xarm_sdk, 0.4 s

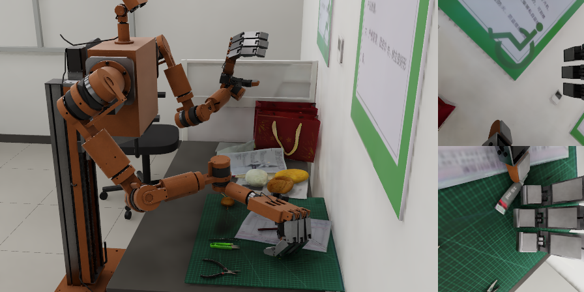R 580 -348 5, -15 1 -99, -3 100 1, 14, tips -138 -61 122, -119 -81 115, -90 -102 116, -69 -127 103. L 460 401 409, 93 2 -38, 38 -2 92, 121, tips -131 38 143, -217 178 106, -191 209 105, -162 233 93. Camera 517 -1776 866, -10 93 -34, 99 10 0
right.set_servo_cartesian([580.0, -348.2, 5.1, 179.3, -8.7, -178.2])
right.set_gripper_position(102)
right.move_thumb(-137.6, -60.5, 121.9)
right.move_index(-119.4, -80.7, 115.2)
right.move_middle(-89.5, -101.9, 115.9)
right.move_ring(-68.8, -127.2, 103.3)
left.set_servo_cartesian([460.4, 400.6, 409.5, 112.3, -1.7, 90.5])
left.set_gripper_position(850)
left.move_thumb(-131.0, 38.3, 143.1)
left.move_index(-217.0, 178.4, 106.4)
left.move_middle(-191.2, 208.6, 104.8)
left.move_ring(-162.0, 233.4, 92.8)

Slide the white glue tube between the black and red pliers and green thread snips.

right.set_servo_cartesian([565.0, -358.5, 4.3, 179.4, -8.7, -181.6])
right.set_gripper_position(98)
right.move_thumb(-137.0, -60.3, 122.5)
right.move_index(-119.1, -80.5, 115.4)
right.move_middle(-88.8, -101.2, 115.6)
left.set_servo_cartesian([460.9, 403.4, 410.0, 112.3, -1.9, 90.6])
left.move_thumb(-131.5, 37.7, 143.3)
left.move_index(-216.1, 177.8, 107.2)
left.move_middle(-190.6, 208.1, 105.5)
left.move_ring(-161.6, 233.1, 93.2)
